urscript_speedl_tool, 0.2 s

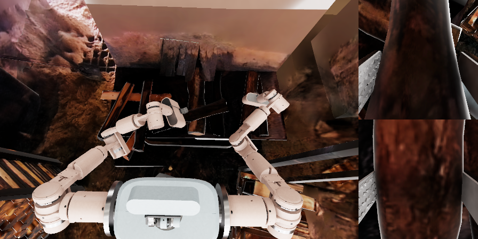R 471 1157 503, 6 96 26, 97 0 -22, 77. L 38 1028 365, 44 88 16, 36 -1 -93, 74. Camera 1238, 1 95 32, 100 -1 0

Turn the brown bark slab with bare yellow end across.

speedl(in_tool([-0.009, -0.003, 0.004, -0.18, -0.03, 0.65]), a=5) # right
rq_move(145) # right
speedl(in_tool([0.000, 0.000, 0.000, 0.00, 0.00, 0.00]), a=5) # left
rq_move(151) # left
